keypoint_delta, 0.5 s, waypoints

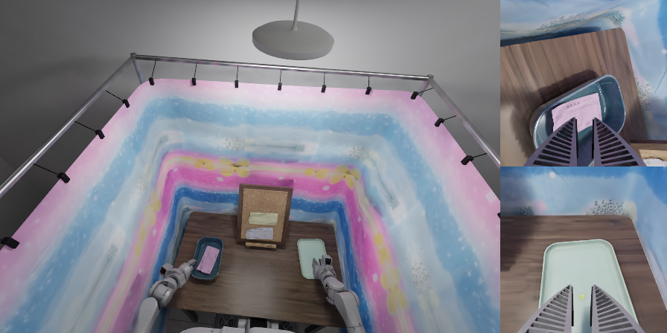R 431 1361 492, 7 74 66, 99 0 -10, 24. L -268 1322 454, 19 76 62, 37 -64 68, 21. Camera 1460, 2 75 67, 100 -3 0

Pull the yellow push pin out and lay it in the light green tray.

R498495495496502498505501498 L502495496502499502499504496
